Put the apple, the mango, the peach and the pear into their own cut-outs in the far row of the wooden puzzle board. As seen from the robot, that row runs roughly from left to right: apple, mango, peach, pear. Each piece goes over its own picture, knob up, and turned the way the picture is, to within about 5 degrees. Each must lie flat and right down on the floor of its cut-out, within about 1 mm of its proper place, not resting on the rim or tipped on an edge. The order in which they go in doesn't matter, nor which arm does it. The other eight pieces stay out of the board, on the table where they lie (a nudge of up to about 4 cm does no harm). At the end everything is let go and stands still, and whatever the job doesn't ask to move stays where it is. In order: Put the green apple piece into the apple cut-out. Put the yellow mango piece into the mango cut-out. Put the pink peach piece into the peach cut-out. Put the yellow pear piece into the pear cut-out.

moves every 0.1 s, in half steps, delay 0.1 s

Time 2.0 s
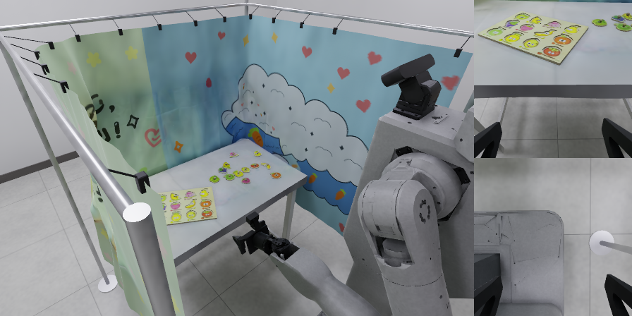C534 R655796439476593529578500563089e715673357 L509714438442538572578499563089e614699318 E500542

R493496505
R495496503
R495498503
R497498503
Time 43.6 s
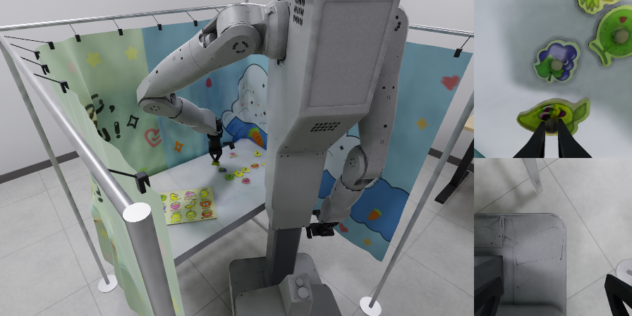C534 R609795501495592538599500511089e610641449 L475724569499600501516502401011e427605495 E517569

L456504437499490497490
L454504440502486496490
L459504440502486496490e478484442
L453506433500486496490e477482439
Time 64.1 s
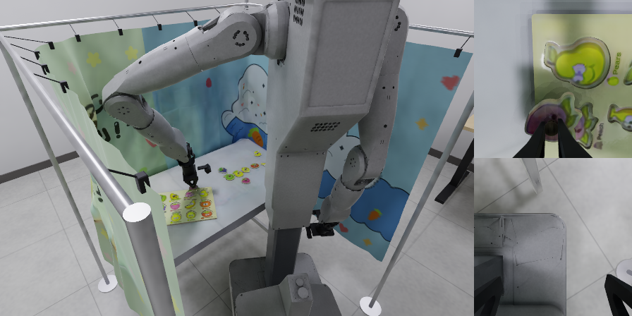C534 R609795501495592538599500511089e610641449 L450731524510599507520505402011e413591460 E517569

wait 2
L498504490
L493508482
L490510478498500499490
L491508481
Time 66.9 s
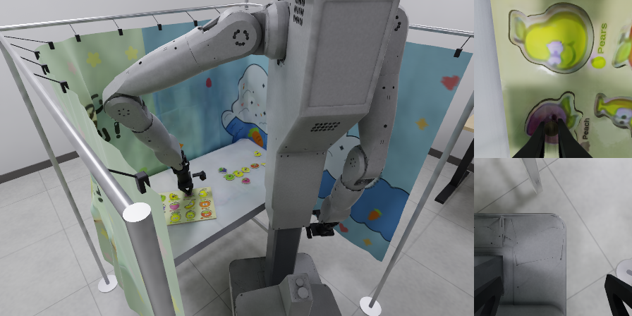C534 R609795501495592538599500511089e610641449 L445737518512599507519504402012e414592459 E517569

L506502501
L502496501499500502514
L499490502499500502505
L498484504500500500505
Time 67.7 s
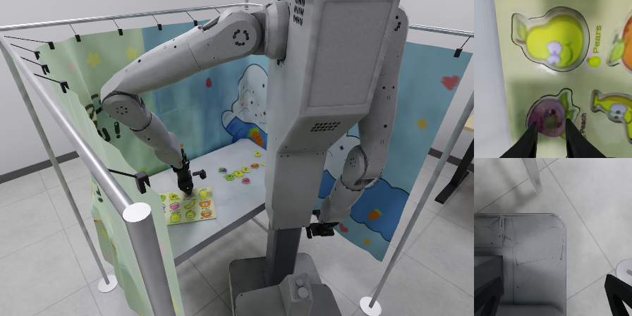C534 R609795501495592538599500511089e610641449 L445734517512599507519504402028e413590459 E517569

L497486501
L499496497
hold
hold
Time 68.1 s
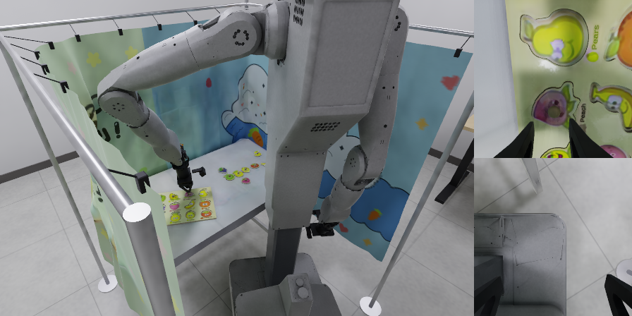C534 R609795501495592538599500511089e610641449 L444731518511599507519504402031e411587458 E517569

L498482505500502500500
L494468513500504500500
L492466542499508502500
L485474568500510504500
L492480573505508502500
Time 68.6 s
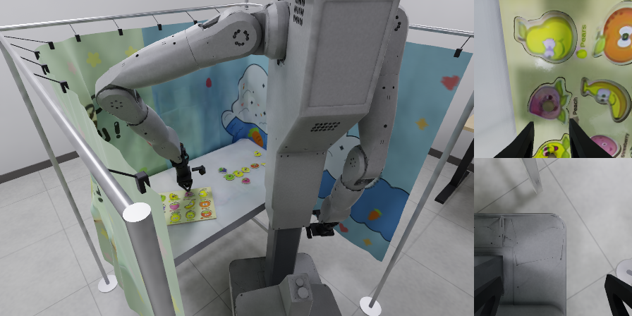C534 R609795501495592538599500511089e610641449 L444728518512599502516501401031e410586459 E517569

L505486577504508500500
L512492571501510503500
L518494573501510503500
L527492582503510499500
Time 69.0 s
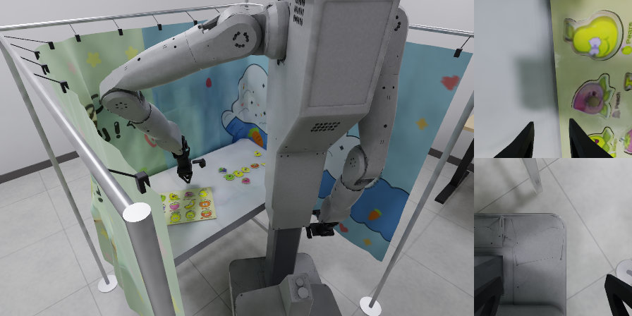C534 R609795501495592538599500511089e610641449 L444726531510599503510502401031e412589464 E517569

L529492583502510501500
L524492579504508502500
L533492578504510502500
L535494574502510501500
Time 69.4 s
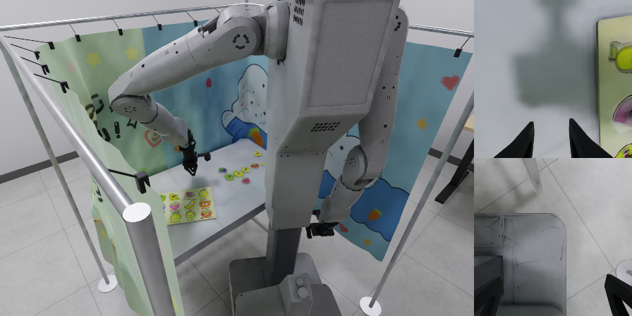C534 R609795501495592538599500511089e610641449 L449725545509600503504502400031e415595471 E517569

L536492573502510501500
L539492574502510501500e529536537
L542492573502510501500e533536539
L544496570502510501500
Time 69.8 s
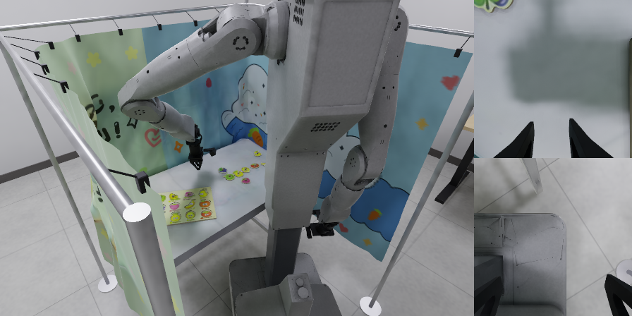C534 R609795501495592538599500511089e610641449 L455724557508600502498502400031e420601478 E517569

L548494565500512500500
L548492569502510501500
L545490570504510502500
L548492569504510502500
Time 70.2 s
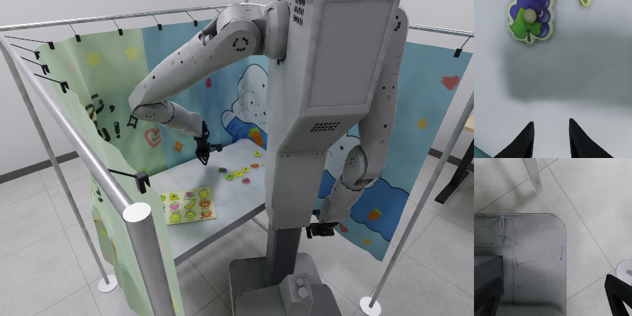C534 R609795501495592538599500511089e610641449 L463724568507600501492501400031e426607486 E517569

L550492566502510501500
L549492561502510501500
L552490565502512501500
L555492564501512503500
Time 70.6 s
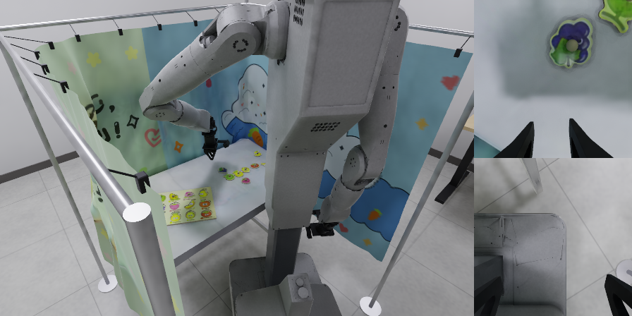C534 R609795501495592538599500511089e610641449 L472724579506600500486501401031e432611494 E517569

L554492561502510501500
L560490562502510501500
L559492559502512501500
L556492556502510501500
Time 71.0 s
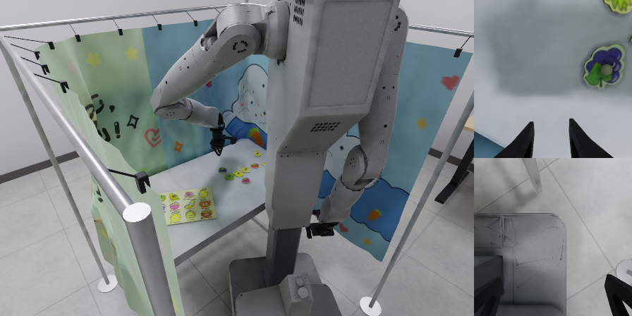C534 R609795501495592538599500511089e610641449 L481724588505600499479500402031e440614503 E517569

L561490555502510501500
L563492554501512503500
L561492551502512501500
L568490550502512501500e555514538
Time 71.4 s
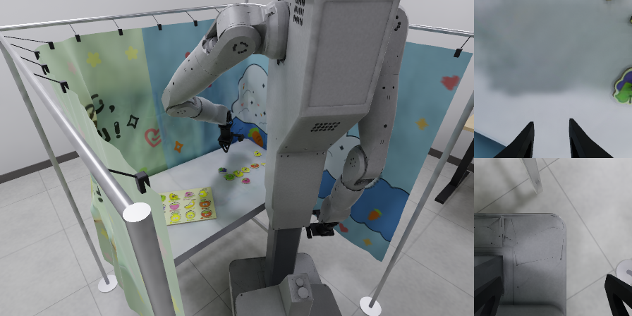C534 R609795501495592538599500511089e610641449 L492724597503600499473500404031e449616512 E517569

L567490547502510501500e557512539
L566494543502510501500
L573494539502512501500
L573492539501510503500
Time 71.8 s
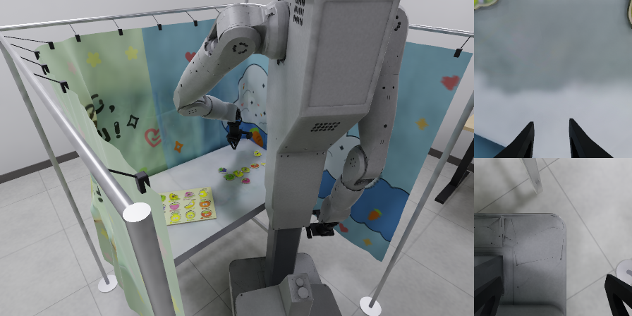C534 R609795501495592538599500511089e610641449 L504723604502600499467500406031e459619519 E517569

L569492537502510501500
L574492531502512501500
L573494523502512501500
L569496517501510503500
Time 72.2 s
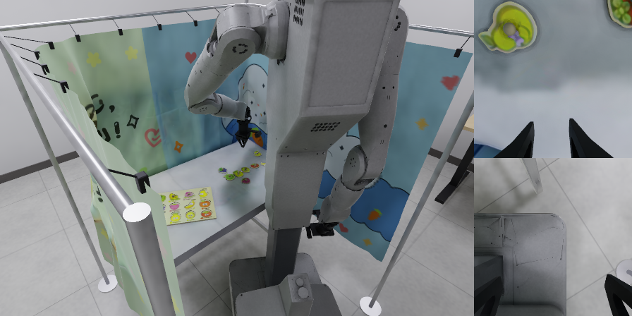C534 R609795501495592538599500511089e610641449 L517723609501600499461500408031e469619525 E517569

L544494513502506501500
L534498506502506501500
L528502501
L527504499501506503500
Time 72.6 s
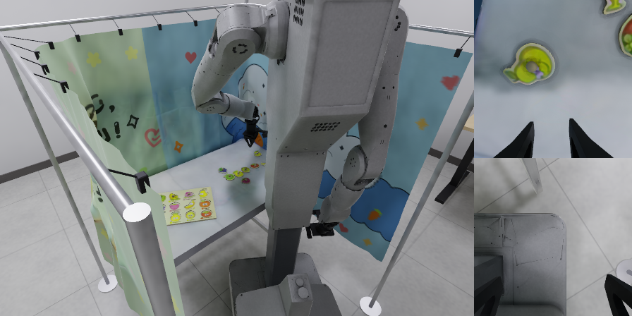C534 R609795501495592538599500511089e610641449 L526724610501600499457499410031e475620528 E517569

L530502500
L528500501
L515504505
L506508507
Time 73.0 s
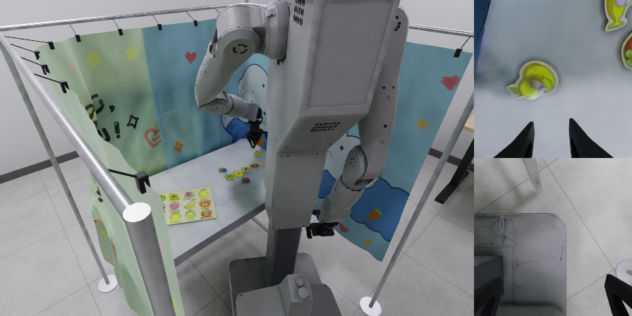C534 R609795501495592538599500511089e610641449 L531725609500600499455499411031e479621529 E517569

L502512505
L508510506
L513510506
L508506506
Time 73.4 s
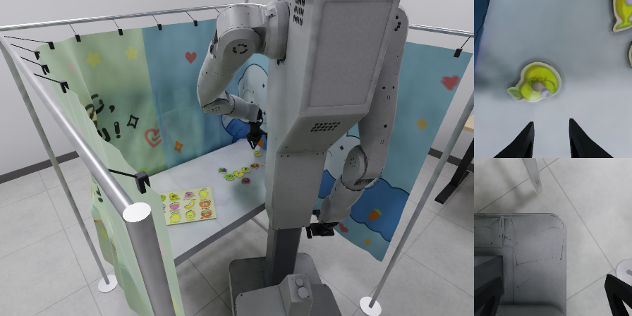C534 R609795501495592538599500511089e610641449 L531727610500600499456499410031e481621529 E517569

L505500504
L500496504
L498498504
L500496504
L498496505
L501498503
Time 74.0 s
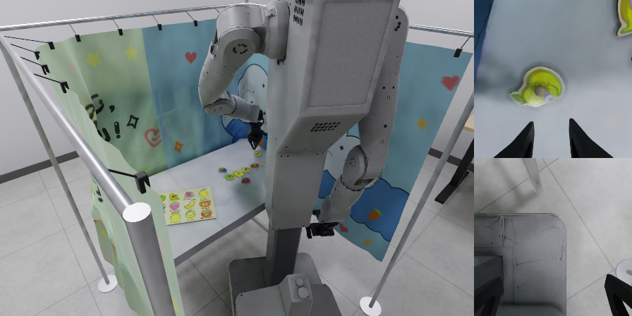C534 R609795501495592538599500511089e610641449 L532728610500600499455499411031e483621529 E517569

L499498502
L504508502
L508516501
L513522499
L520524500
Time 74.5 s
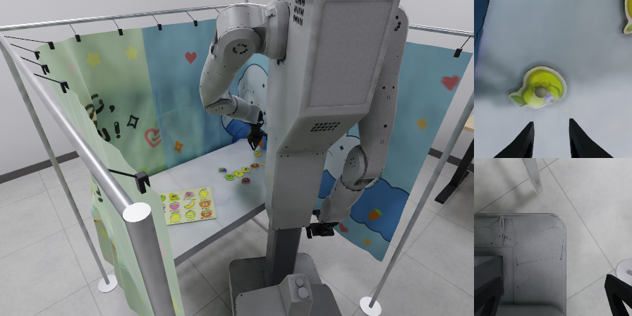C534 R609795501495592538599500511089e610641449 L532730611500600500455500411031e485622530 E517569

L521528503
L521528503
L518520504
L515512505
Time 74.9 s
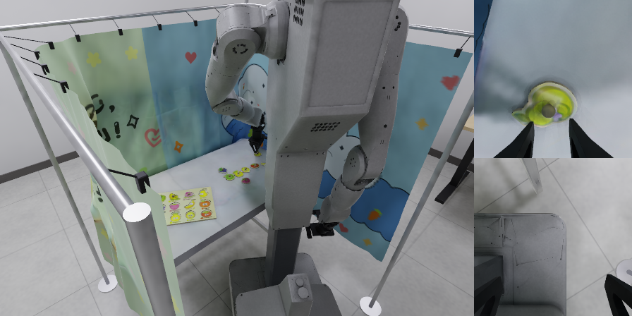C534 R609795501495592538599500511089e610641449 L535736612500600500455500411031e492622531 E517569

L511506505
L505504502
L504500502502500501469
L502498501502500501469
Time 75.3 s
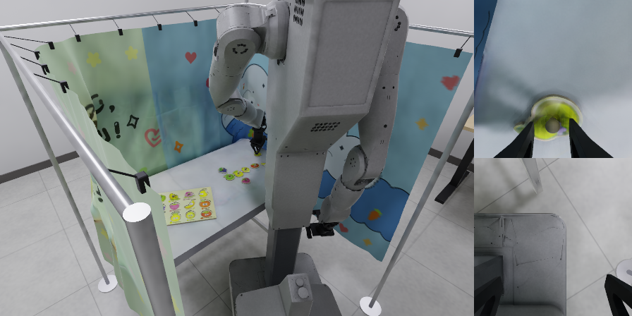C534 R609795501495592538599500511089e610641449 L537738612500600500455500411024e496622532 E517569

L502498501500500500482
L502498501500500500489
L500498500500500500489
L502498501500500500489
L499494502
L497488501500498500490
L496480498
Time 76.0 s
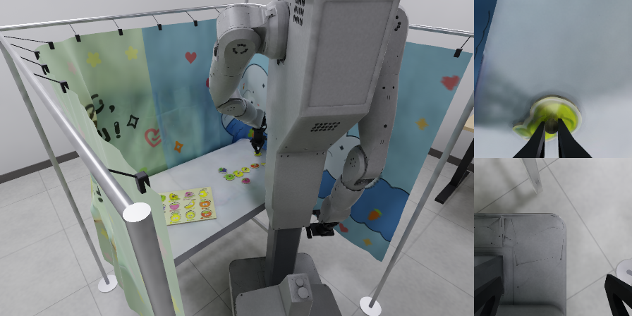C534 R609795501495592538599500511089e610641449 L537738612500600500455500411011e496622531 E517569

L496472498
L491466500
L491458500
L493470501
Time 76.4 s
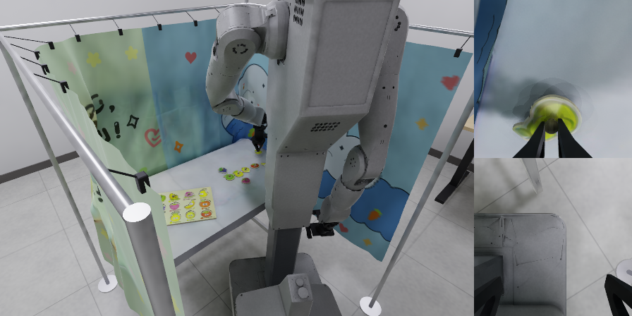C534 R609795501495592538599500511089e610641449 L537733611499600500454499411011e492622531 E517569

L491486505
L492496503
L497498501
L497498501
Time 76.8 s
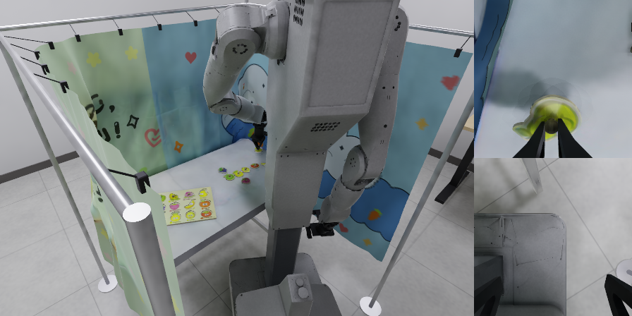C534 R609795501495592538599500511089e610641449 L537730611499600500454500411011e488622530 E517569

L497498501
L497496501
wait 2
L497482497
L492466492501500498490
L473470473
L452484450503502499490
L453498453
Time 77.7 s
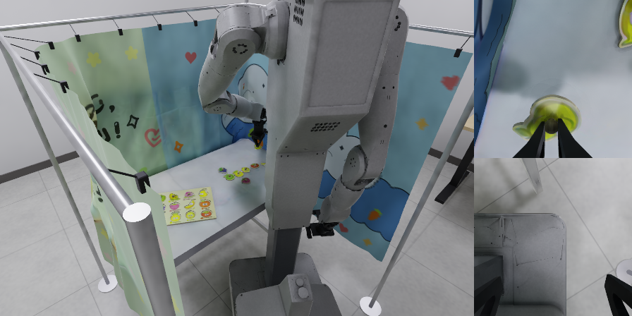C534 R609795501495592538599500511089e610641449 L535724610501600502454502411011e481621529 E517569

L451506443498502499490
L456508437
L462500437501504498490
L450506436
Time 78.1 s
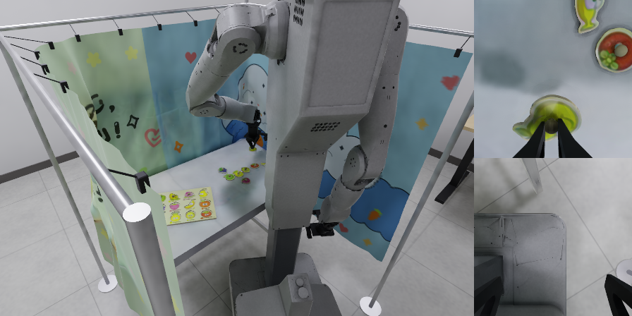C534 R609795501495592538599500511089e610641449 L527723601502600502453503412011e468621522 E517569

L446506435503502499490
L451506437
L450506434501502498490
L449504433
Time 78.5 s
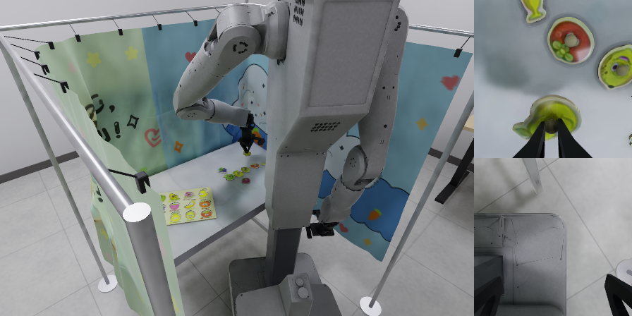C534 R609795501495592538599500511089e610641449 L518724590503600503453504412011e456620513 E517569

L453502438501504498490
L450504436
L450504436
L456504437501504498490
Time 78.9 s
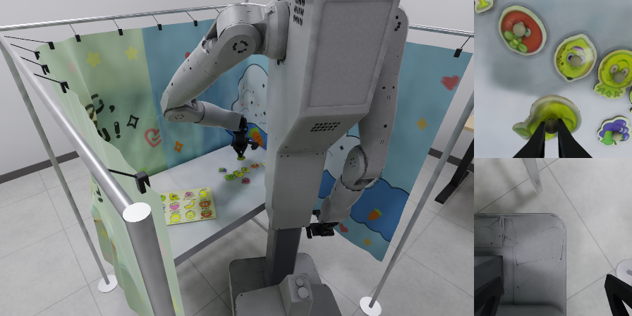C534 R609795501495592538599500511089e610641449 L510724580504600504452506412011e446618504 E517569

L452506435
L451504432
L454504436501504498490e459484445
L454504436e460482443
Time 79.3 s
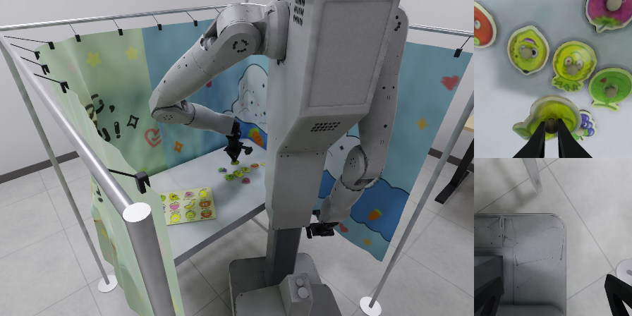C534 R609795501495592538599500511089e610641449 L501724569505600505451507413011e437614496 E517569

L453506429501504498490
L457504435
L452504435
L453502433501504498490
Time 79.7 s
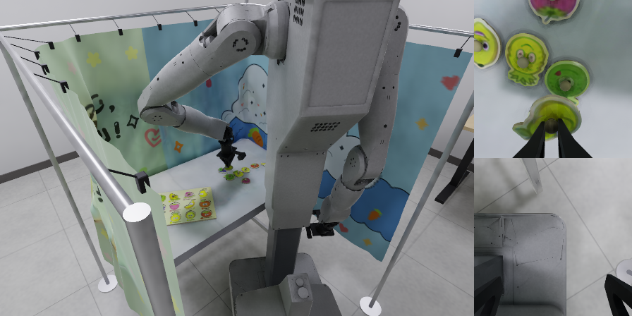C534 R609795501495592538599500511089e610641449 L492725558506600506450509414011e430610486 E517569

L457502435
L452506431
L453506433501504498490
L458502436
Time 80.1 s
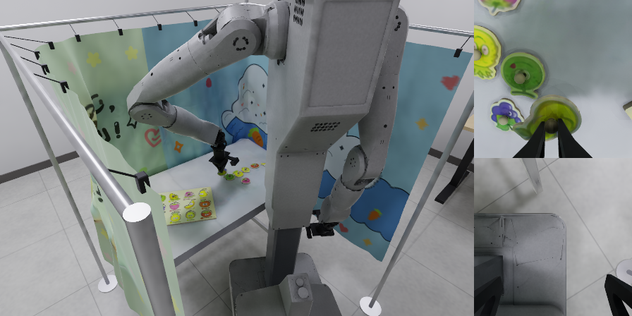C534 R609795501495592538599500511089e610641449 L484725548508599507449510414011e423605479 E517569

L454506431
L453506433500504500490
L459506438
L475504458
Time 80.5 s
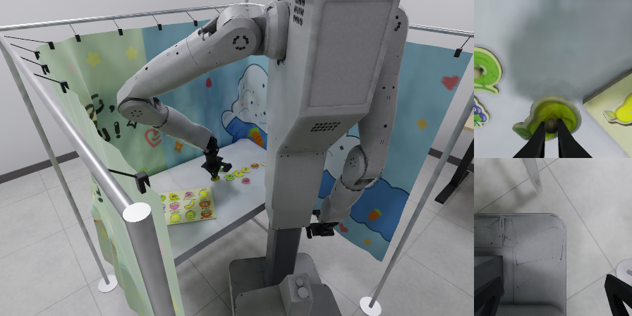C534 R609795501495592538599500511089e610641449 L475727537508599508448511415011e418599473 E517569

L481506468499504497490
L487508470
L481510468
L479510469
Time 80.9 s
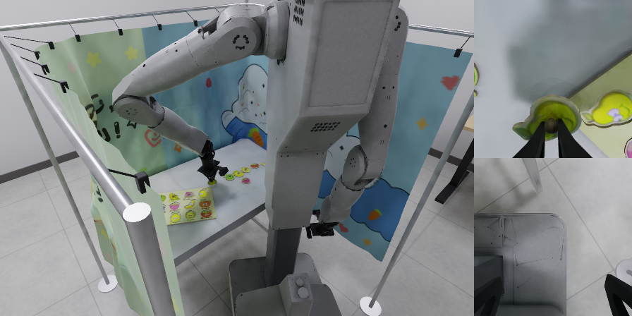C534 R609795501495592538599500511089e610641449 L472728532510599508447513416011e416597469 E517569

L484508477
L491508481
L493508482
L491510481
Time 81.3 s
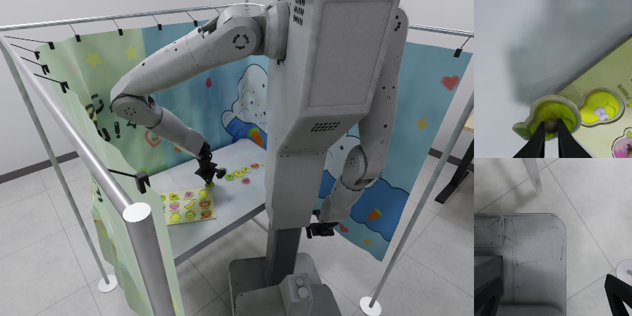C534 R609795501495592538599500511089e610641449 L470729529510599508447512416011e416596468 E517569

L491510481
L491510481
L493506486
L497502488
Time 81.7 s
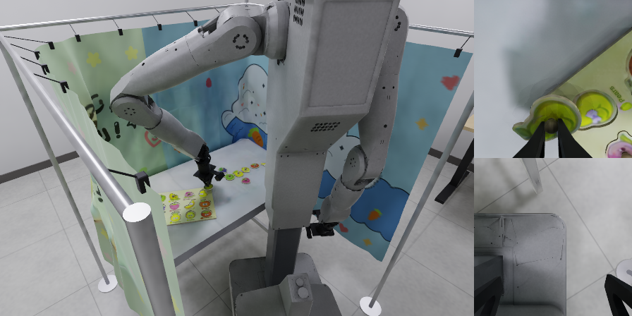C534 R609795501495592538599500511089e610641449 L468731527510599508447512416011e415596467 E517569

L498500490
L499500493
L501500494
L501500492
L501500494
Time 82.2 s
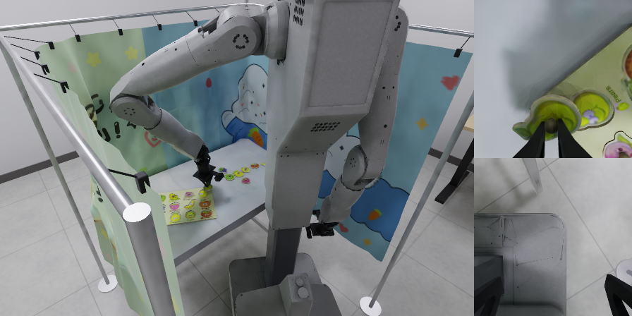C534 R609795501495592538599500511089e610641449 L468731526510599508447512416011e415595467 E517569

hold
hold
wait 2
L494504493
L489508486
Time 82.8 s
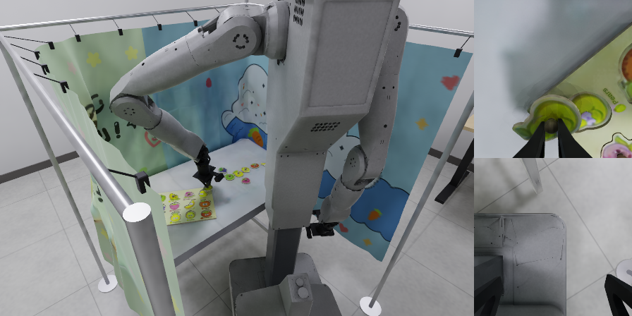C534 R609795501495592538599500511089e610641449 L468731526510599508446512417011e415595467 E517569

L486510483
L486508483
L492504492
L492502494501502498490
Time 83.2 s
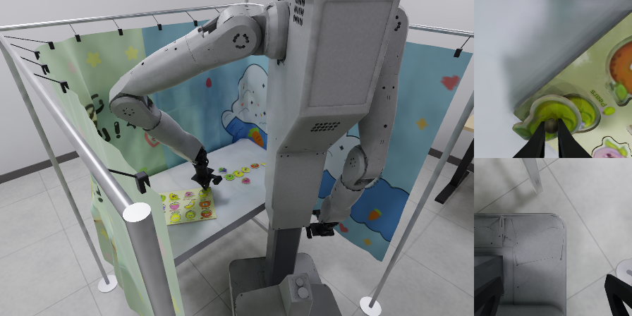C534 R609795501495592538599500511089e610641449 L466733523510599508446512416011e415595466 E517569

L492504492
L488506488
L490506487
L496502494
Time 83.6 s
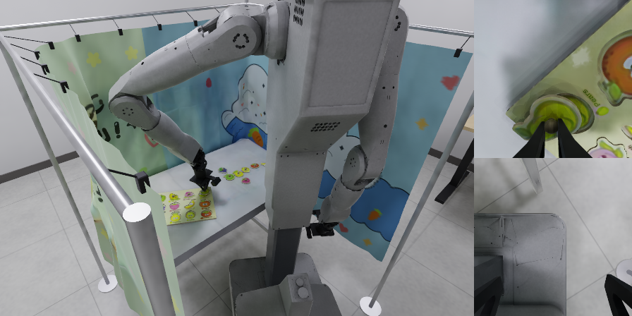C534 R609795501495592538599500511089e610641449 L464734522511599508446513417011e415595465 E517569

hold
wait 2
L495502498500498500509
L491504496
L488504493
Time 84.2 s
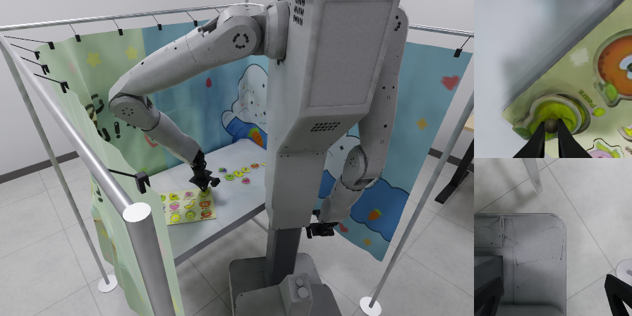C534 R609795501495592538599500511089e610641449 L463735521511599508446513417011e415595465 E517569

L491502491
L491500491
L489500491
L492504492
